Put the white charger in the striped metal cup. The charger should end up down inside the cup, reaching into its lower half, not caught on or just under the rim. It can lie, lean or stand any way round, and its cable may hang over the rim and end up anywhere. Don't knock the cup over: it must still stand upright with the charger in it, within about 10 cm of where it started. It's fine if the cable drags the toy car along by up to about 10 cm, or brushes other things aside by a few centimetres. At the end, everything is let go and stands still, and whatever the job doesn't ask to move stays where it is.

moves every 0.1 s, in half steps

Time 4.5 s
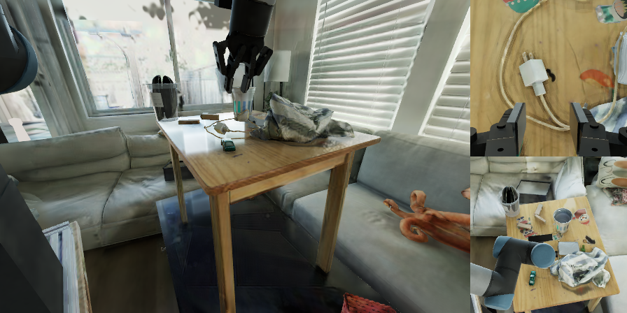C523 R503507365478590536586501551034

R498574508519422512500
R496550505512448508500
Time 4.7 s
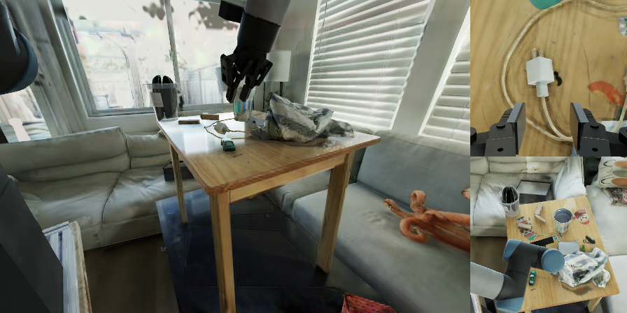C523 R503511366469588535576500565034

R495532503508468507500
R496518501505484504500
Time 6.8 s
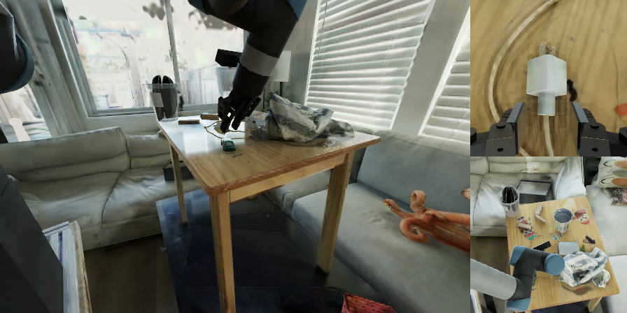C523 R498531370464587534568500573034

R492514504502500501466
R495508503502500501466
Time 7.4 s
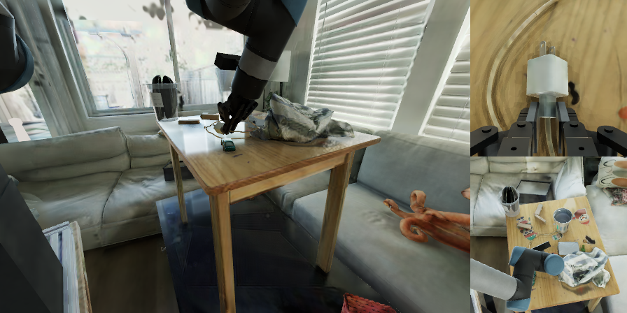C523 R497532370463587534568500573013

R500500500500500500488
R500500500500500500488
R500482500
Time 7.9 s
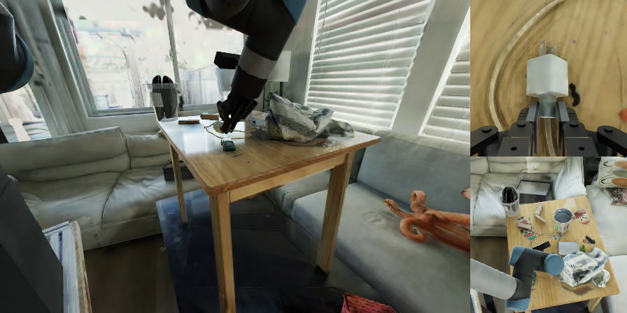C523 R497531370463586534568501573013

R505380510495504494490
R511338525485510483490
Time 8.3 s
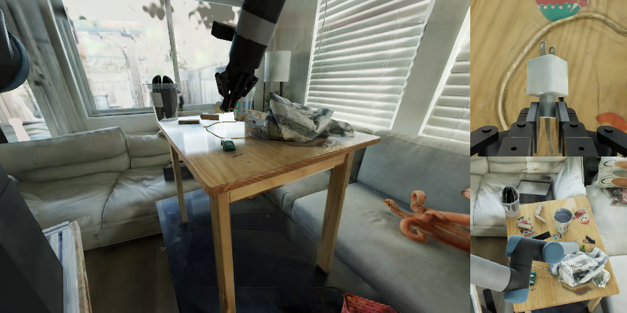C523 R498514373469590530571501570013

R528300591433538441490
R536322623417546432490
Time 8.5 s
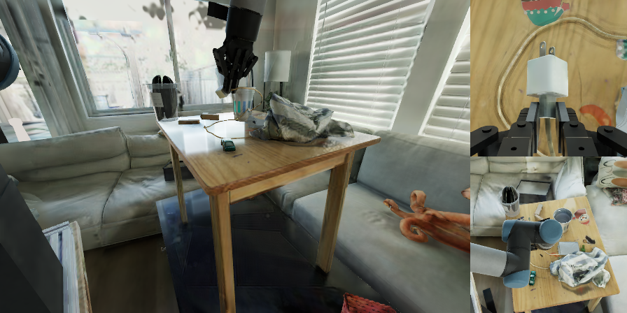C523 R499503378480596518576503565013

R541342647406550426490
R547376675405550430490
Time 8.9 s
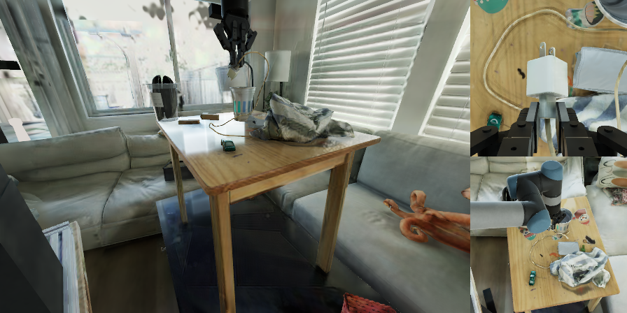C523 R505488397506598479588504547013

R546468704437530459490
R536488671458518474490
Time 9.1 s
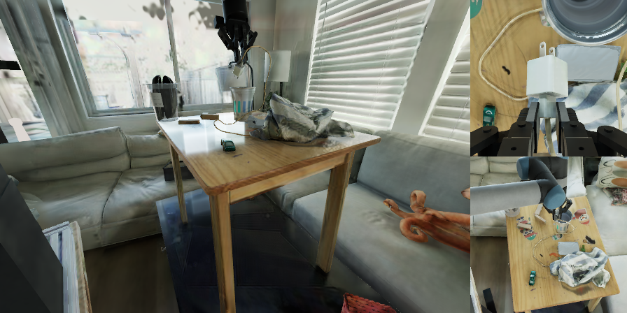C523 R508485409513593465592502540013

R528500637474512483490
R518504590486506491490
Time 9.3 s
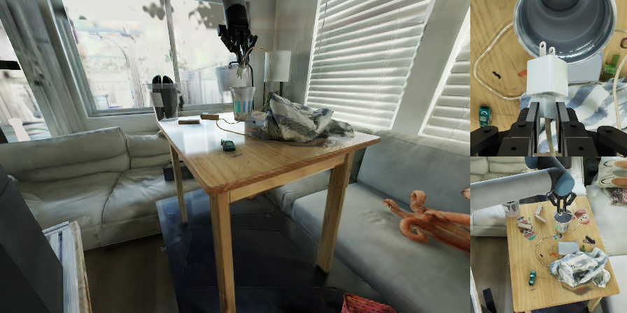C523 R509486418516589458593501537013

R512502554493502496490
R507500530
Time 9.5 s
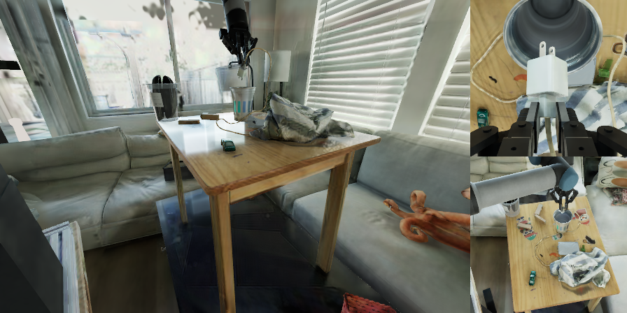C523 R510486422516589456593501537013

R504500514
R504498508
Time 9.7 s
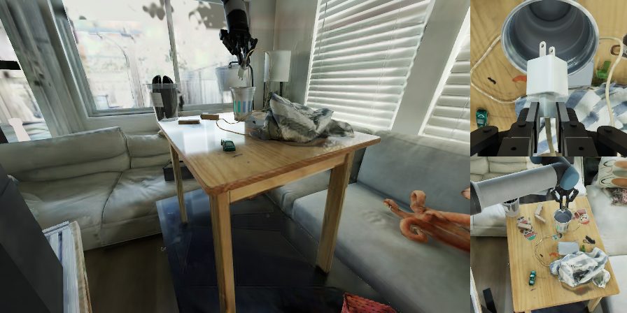C523 R510486423516588456593501537013

R503498503
R501498503
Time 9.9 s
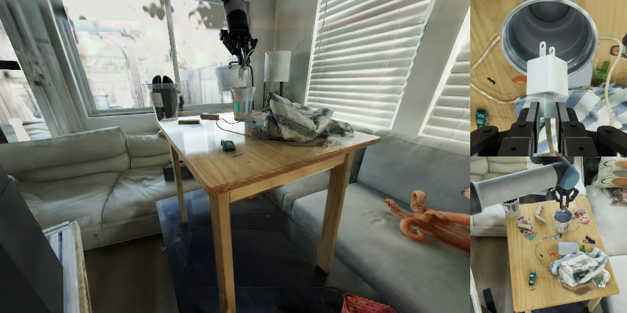C523 R510486423517588456593501537013

R502498501
hold
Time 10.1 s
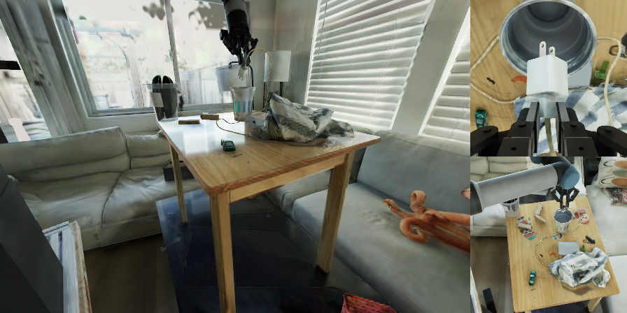C523 R510486423517588456593501537013

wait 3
R501510498
R501522498
R501552498
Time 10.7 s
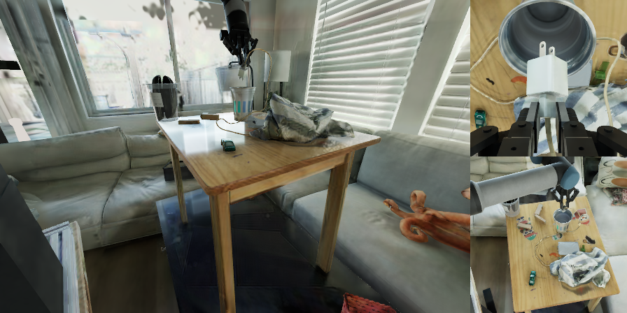C523 R511487423517588456593501537012

R501582498
R501608498
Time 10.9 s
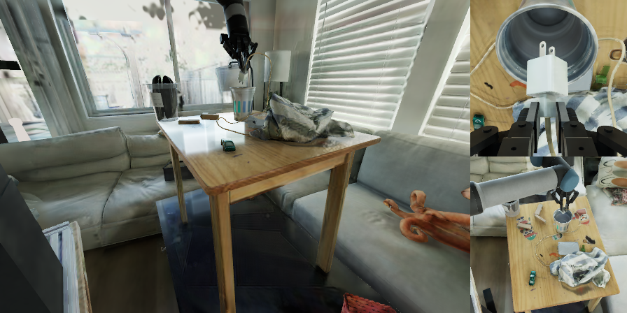C523 R511491423517588456593500537012

R501626498
R501620498
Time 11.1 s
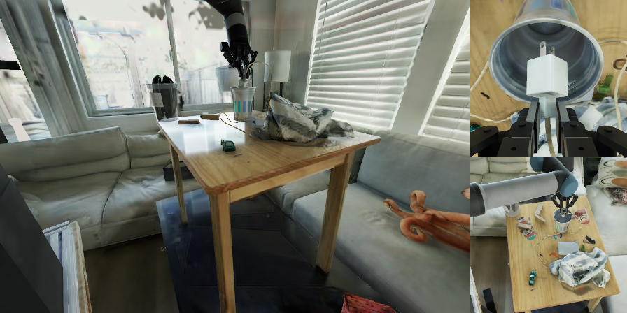C523 R511498424517588456593500537012

R501610498
R499590496
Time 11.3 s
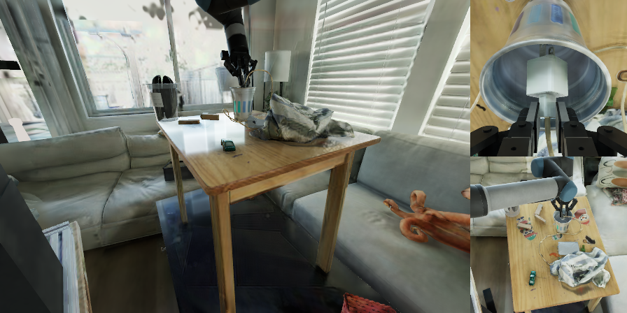C523 R511504424517588456593500537012

R499572496
R499550496
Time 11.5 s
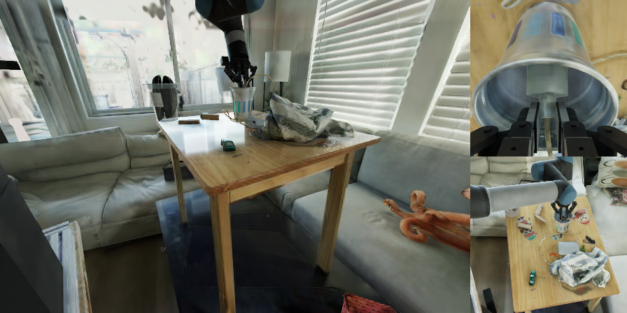C523 R511509424517588456593500537012

R499532496
R501518498
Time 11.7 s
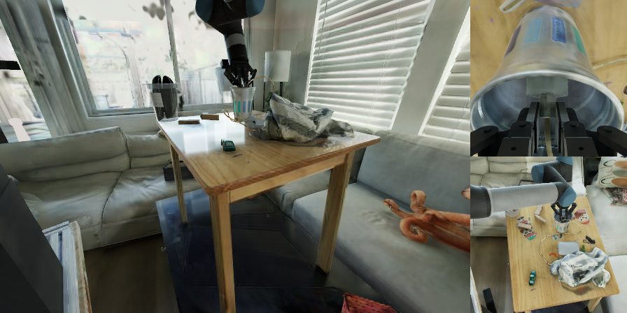C523 R511511423517588456593500537012

R501512498
R501506498
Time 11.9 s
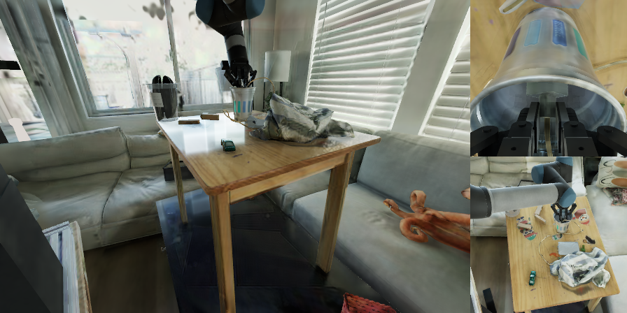C523 R511512423517588456593500537012

hold
hold
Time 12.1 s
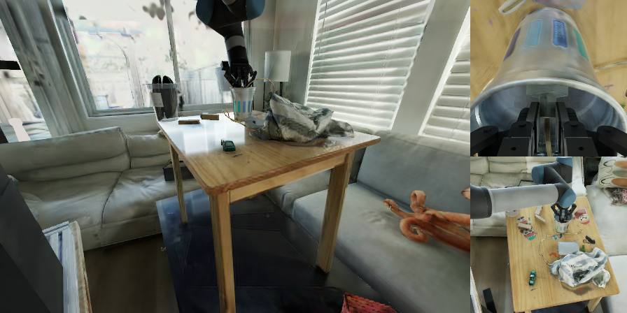C523 R511512423517588456593501537012

hold
hold
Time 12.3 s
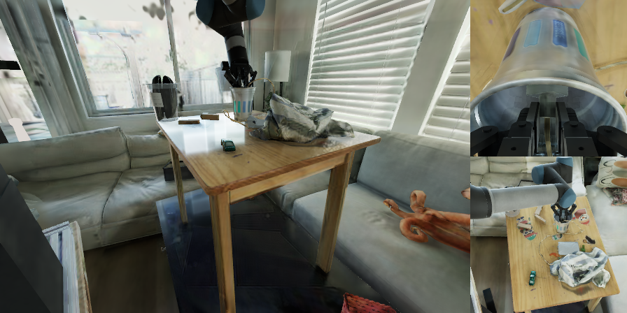C523 R511512423517588456593501537012

R500496500501502498514
R500496500501502498507
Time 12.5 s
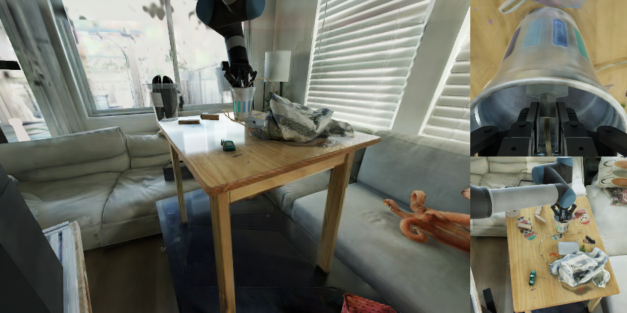C523 R511512423517588456593501537012

R500494500501502498507
R500492500500500500507
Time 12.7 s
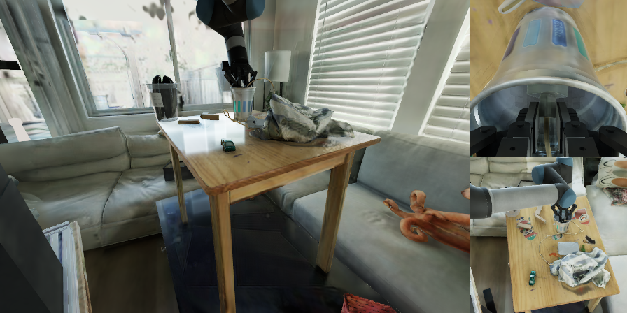C523 R511512423517588456593500536018

R500476500500500500505
R500460500
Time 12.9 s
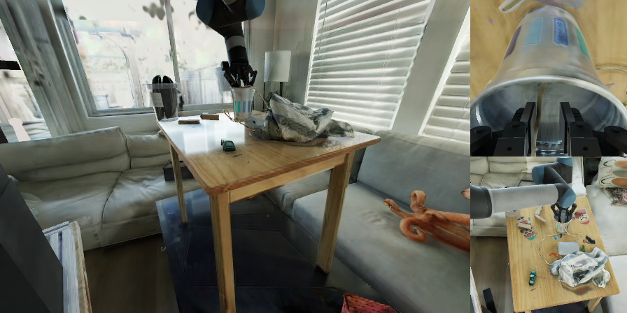C523 R511512423517588456593501536019

R499416502504500501514
R501374503506500500514
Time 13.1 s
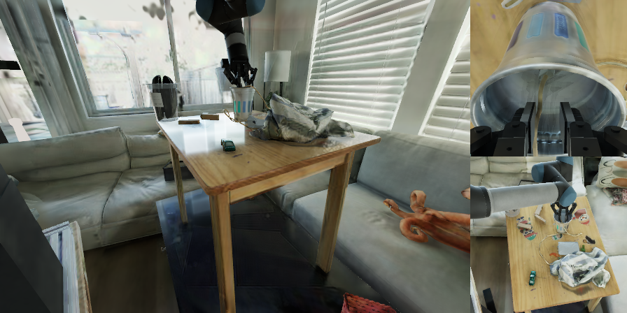C523 R510508423516588456593501536019

R501340504523500507540
R498318506540500513540
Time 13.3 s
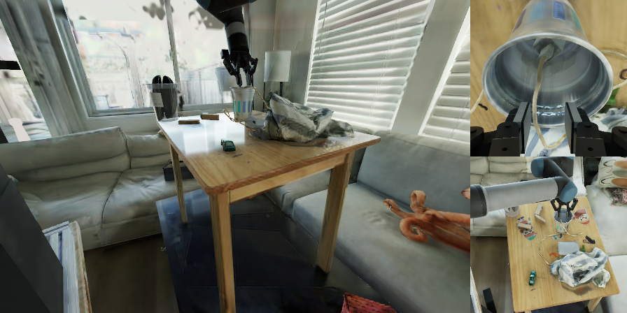C523 R511500423515590458593501536030

R498336506540500513540
R499360504534500511540
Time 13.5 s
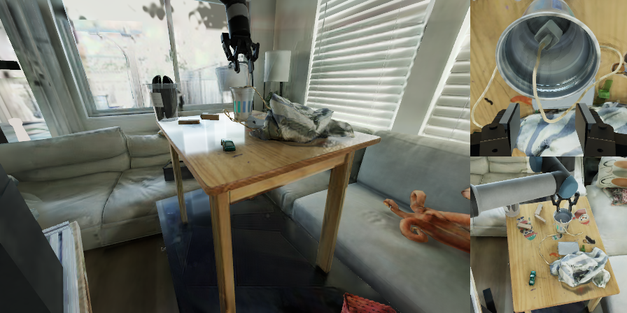C523 R510490423512593466593501536050

R499402504523500507540
R499436502513500504528
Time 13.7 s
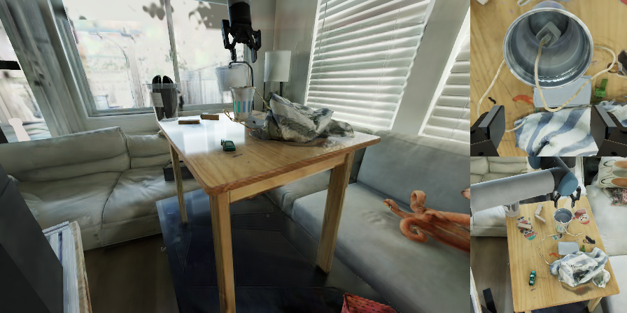C523 R510484423511595471593501536067

R499462502508500502521
R501476503506500500515
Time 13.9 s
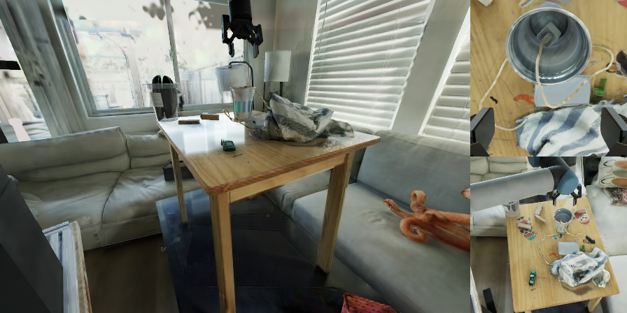C523 R510482423510596473593501536081

R501484503504500499507
R501488503
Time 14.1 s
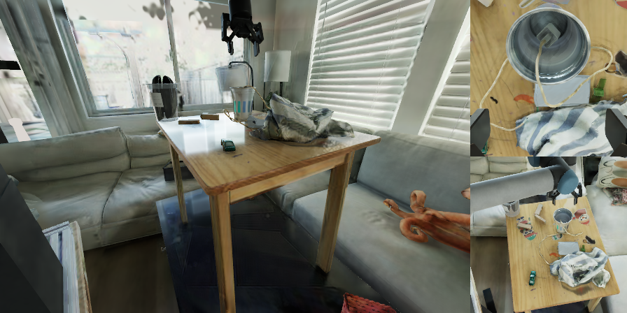C523 R510481423510596473593500536085

R501490503
R499494502
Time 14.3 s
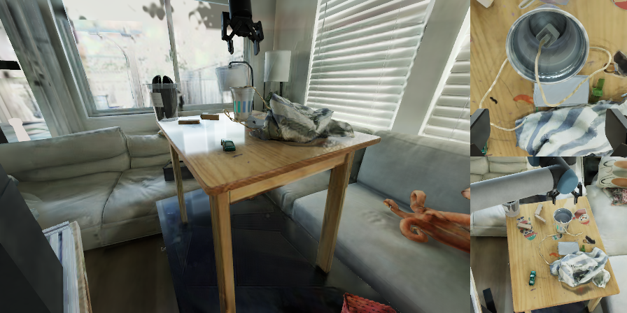C523 R510480423510596474593500536085

hold
hold
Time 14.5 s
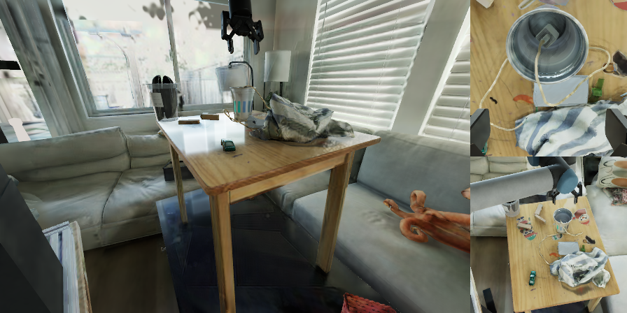C523 R510480424510596474593500536085

hold
hold
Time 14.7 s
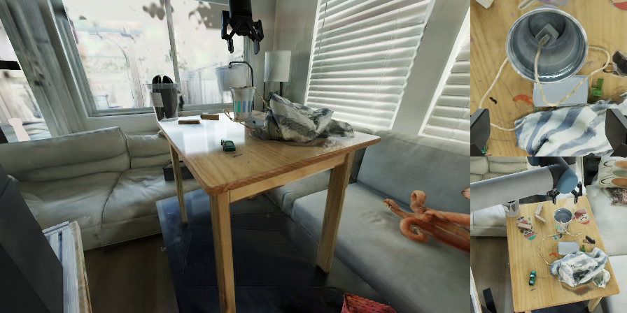C523 R510479424510596475593500536085

hold
hold
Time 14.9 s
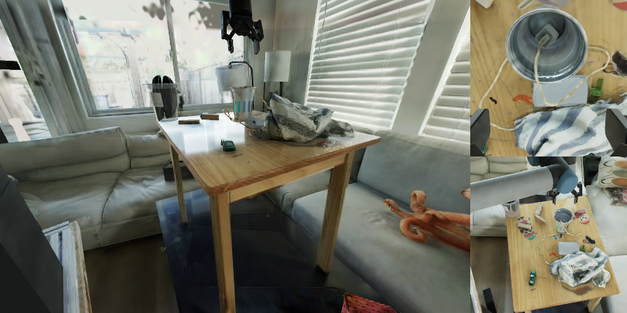C523 R510479424510596475593500536085

hold
hold
